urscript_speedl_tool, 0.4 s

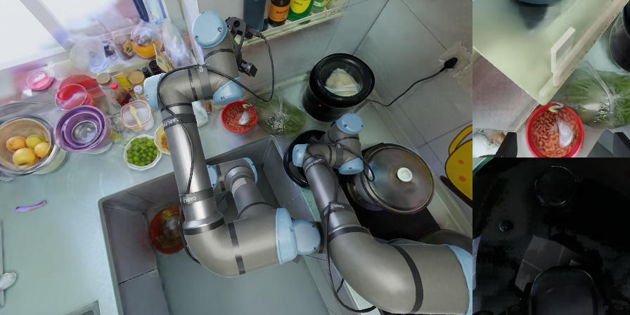R 369 968 351, 0 100 1, 73 1 -69, 55. L 11 645 559, 25 87 42, 87 -1 -50, 87. Camera 1060, 0 94 33, 100 0 0

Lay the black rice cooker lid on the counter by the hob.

speedl(in_tool([-0.001, 0.000, 0.015, 0.00, 0.00, 0.00]), a=5) # right
rq_move(214) # right
speedl(in_tool([0.000, 0.000, 0.000, 0.00, 0.00, 0.00]), a=5) # left
rq_move(0) # left
